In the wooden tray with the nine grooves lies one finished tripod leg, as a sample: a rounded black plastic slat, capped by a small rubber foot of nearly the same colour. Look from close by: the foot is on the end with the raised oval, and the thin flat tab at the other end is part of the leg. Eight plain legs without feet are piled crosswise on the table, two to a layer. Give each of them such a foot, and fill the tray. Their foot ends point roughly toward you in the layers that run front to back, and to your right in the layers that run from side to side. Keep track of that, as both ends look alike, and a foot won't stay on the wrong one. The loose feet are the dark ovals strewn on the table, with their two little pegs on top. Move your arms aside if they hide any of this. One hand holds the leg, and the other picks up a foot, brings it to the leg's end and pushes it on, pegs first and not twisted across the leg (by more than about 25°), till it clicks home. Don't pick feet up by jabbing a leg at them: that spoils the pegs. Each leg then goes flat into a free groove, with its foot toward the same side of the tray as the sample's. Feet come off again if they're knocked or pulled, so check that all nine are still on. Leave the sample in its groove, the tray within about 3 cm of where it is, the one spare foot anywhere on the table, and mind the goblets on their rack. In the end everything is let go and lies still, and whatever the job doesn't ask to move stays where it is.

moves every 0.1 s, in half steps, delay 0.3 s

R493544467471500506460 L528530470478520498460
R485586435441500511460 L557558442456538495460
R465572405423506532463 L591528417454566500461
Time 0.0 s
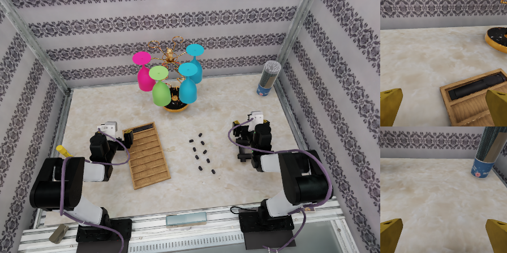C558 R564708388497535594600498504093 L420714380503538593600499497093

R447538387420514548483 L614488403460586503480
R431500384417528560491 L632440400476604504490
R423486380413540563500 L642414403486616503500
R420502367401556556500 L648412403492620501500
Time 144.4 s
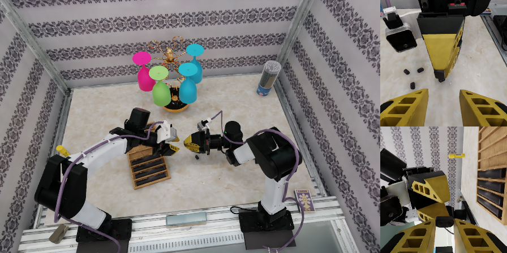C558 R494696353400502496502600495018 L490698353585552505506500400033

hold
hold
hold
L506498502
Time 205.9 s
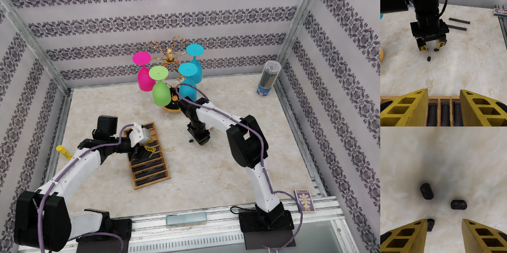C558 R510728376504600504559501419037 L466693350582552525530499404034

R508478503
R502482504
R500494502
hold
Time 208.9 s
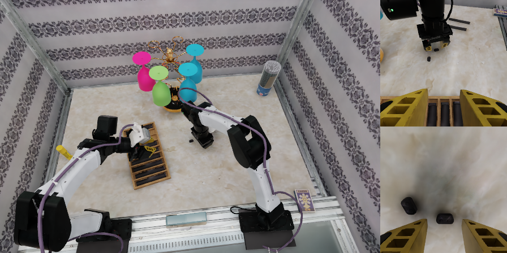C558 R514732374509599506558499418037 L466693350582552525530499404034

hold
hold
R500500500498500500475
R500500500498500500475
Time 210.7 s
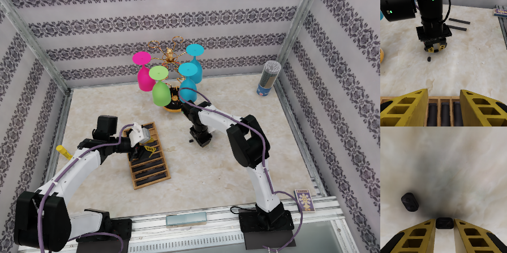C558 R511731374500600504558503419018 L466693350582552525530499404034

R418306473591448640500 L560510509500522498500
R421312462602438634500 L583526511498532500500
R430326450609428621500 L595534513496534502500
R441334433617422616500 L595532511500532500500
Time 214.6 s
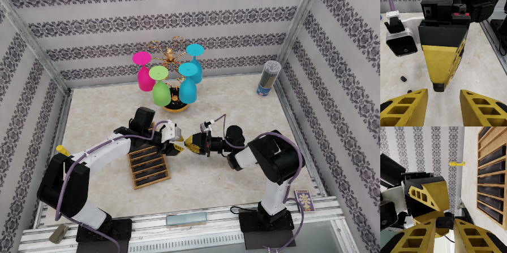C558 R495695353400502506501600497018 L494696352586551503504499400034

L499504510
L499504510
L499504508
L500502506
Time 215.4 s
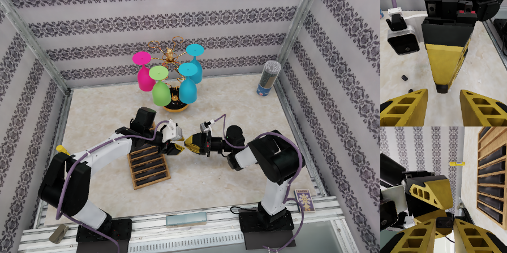C558 R495695353400502506501600498018 L494697353586551504506499400034

L502496502
L502496502
L502496502
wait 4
L500500498500500500472
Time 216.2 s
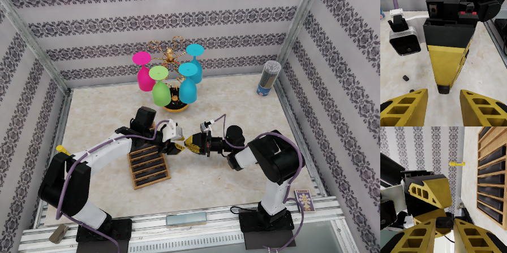C558 R495695353400502506501600498018 L495697353586551505506500400034

L500500498500500500472
L500500498500500500487
hold
hold
hold
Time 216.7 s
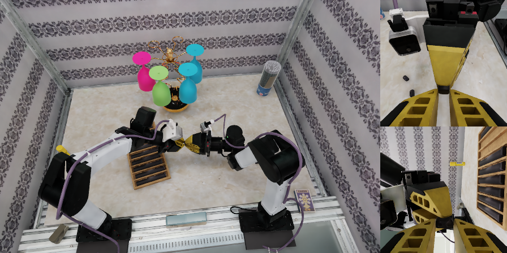C558 R495695353400501506501600498018 L495697353586551505506500400010

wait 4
R500500500500500500520
R500500500500500500520
R500500500500500500513
hold
hold
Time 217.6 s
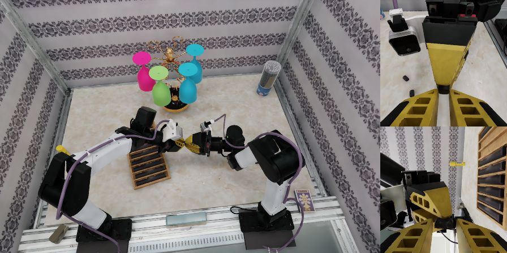C558 R495695353400501506501600498024 L495697353586551505506499400010

hold
R506508496496500498500 L490494497498502500500
R514516495492498497500 L484488495496504498500
R540548501475508486500 L472468502499498490500
R562578503456516474500 L463446509502494480500
R587592491451530458500 L453438508485478467500
R602580478456538446500 L450442498465466455500
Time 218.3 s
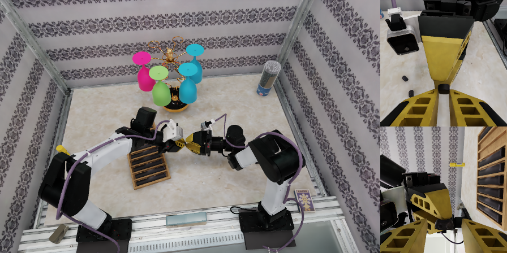C558 R496695354400502507502600497037 L495697353586551505506499400010

R611556469469538431500 L449458486438460445500
R617560467474536420500 L451462484421458438500
R629576464470526401500 L451458484411462433500
R641576465467516387500 L451452482407468429500
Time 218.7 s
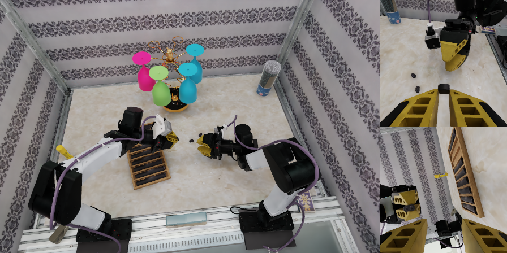C558 R509704356405521521517596478037 L487692355590540514520488403010

R653568466462494373500 L449452482401474428500
R664562459454474364500 L445456480397480430500
R664568457440450369500 L449474482391486435500
R663582449423434376500 L451498486384490441500
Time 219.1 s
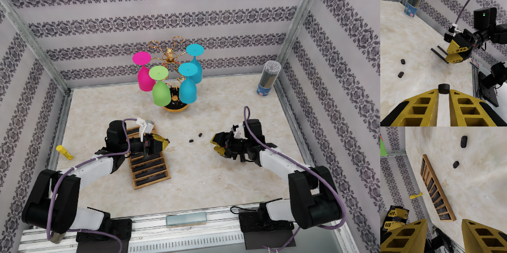C558 R525707359425557532548582468037 L478692353595521524532439428010

R642588449420424399500 L463508487401494454500
R622574457420420420500 L473504488424498466500
R589548461436434447500 L487492489460500479500
R565528461449448464500 L493496491479502488500
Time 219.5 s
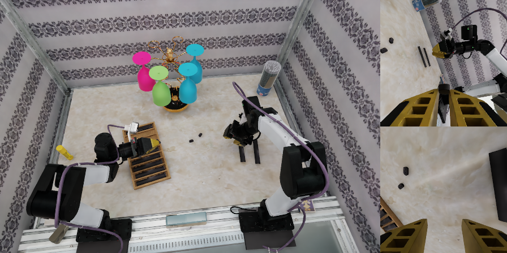C558 R542712366462591515585541468037 L471691352596506529515406470010

R544506449464468479500 L495502492488500495500
R530494450473482486500 L494506494492500497500
R522490452477490490500 L494510496
R518492455479496490500 L494510496
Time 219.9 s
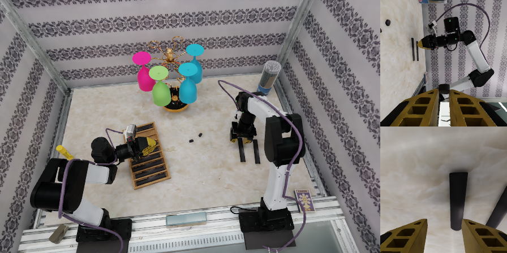C558 R555725369494598480600505494037 L468690351596501529501400499010

R515492459481498492500 L494510496
R513494461481498492500 L496506498
R511494465482500495500
R508496471486500495500
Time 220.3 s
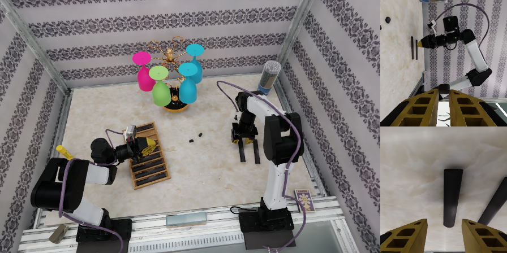C558 R556725367497597477600503499037 L468690350596501529500400502010

R506496480490500497500
R503498488494500498500
R501500492
hold
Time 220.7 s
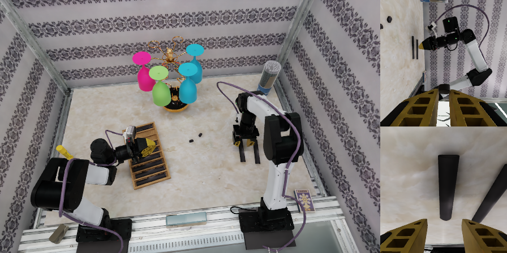C558 R558724364500596471600500500037 L467691350596501529500400502010

hold
hold
R499508508502500500500
R499514514504500500500
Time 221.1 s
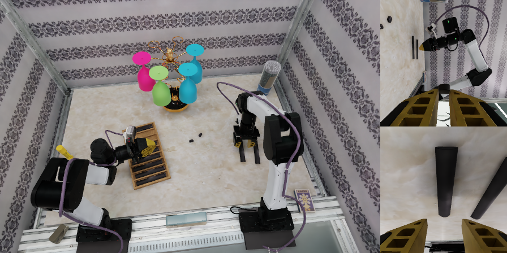C558 R558724363501595469600499500037 L467691350596501529500400502010

R499526518
R500538522506500502500
R500544522508500503500
R501546516506500502500
R499540510
R500534504
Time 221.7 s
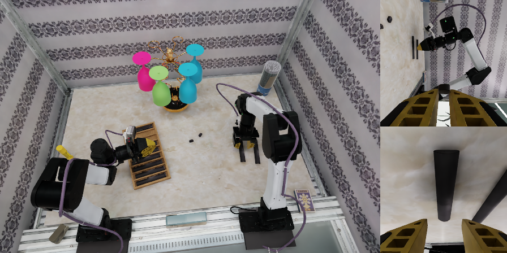C558 R558727363501595468600499500037 L467691350596501529500400502010

R500526504
R500520504
R500516504
R500514504
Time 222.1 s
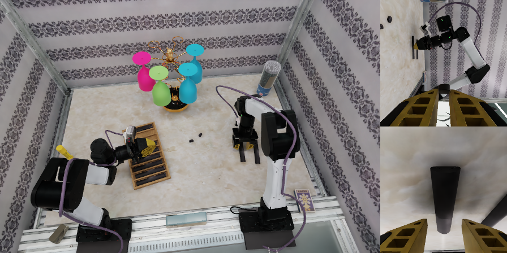C558 R559731364501595468600499500037 L467691350596501529500400502010

R500512502
R500512502
R500510502
R498506504
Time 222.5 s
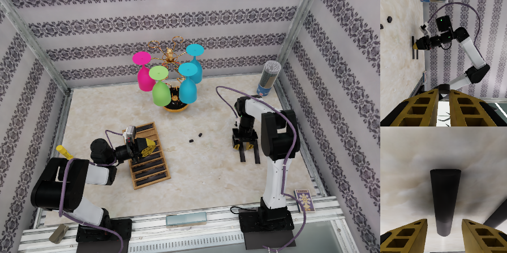C558 R559732364501595469600499500037 L467691350596501529501400502010

R498504504
hold
hold
hold
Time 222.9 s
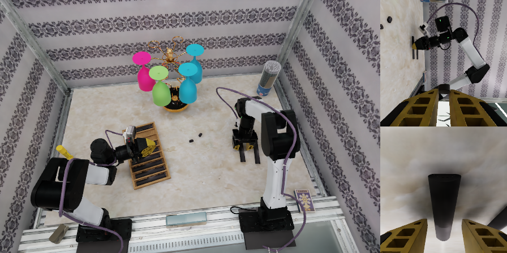C558 R559733364500595470600500500037 L467691350596501529501400502010

hold
R498498498498500500463
R498498498498500500463
R498500498498500500482
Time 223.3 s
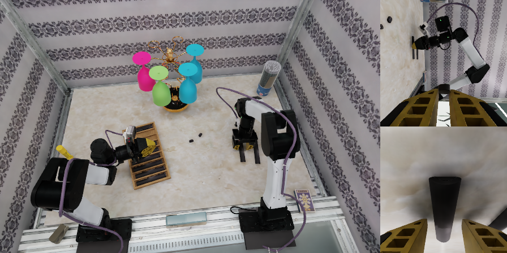C558 R559733365500595470600500500037 L467691350596501529501400502010

R500498498498500498482
R500498498498500498482
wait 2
R501486490494500500490 L516502505504498500500
R501474482492500499490 L533502511506498498500
R493450485494506502490 L580516506504508498500
R480430494500514504490 L620522501506516498500
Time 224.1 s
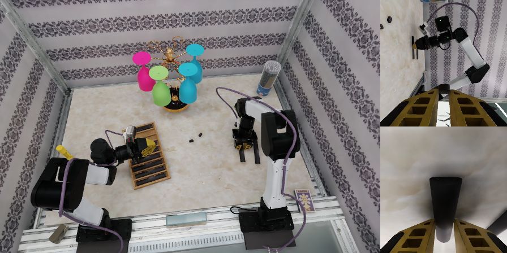C558 R558734364500595470600500500019 L467691350596501529501400502010

R454408504508540503490 L652524500508524499500
R431394505514566503490 L664522503510524497500
R402380498514596503490 L654516508512520497500
R382372495512618503490 L642512511510516495500
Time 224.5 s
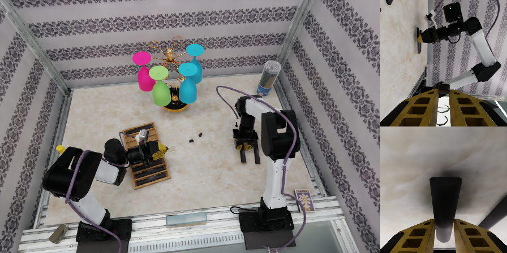C558 R558730363500594466600499497019 L481698348598504519503400508010

R382378495506628502490 L607498520512508495500
R388388493502630504490 L580494526508502495500
R414408495498610506490 L548490524506498496500
R438422495498588506490 L530492520504496496500
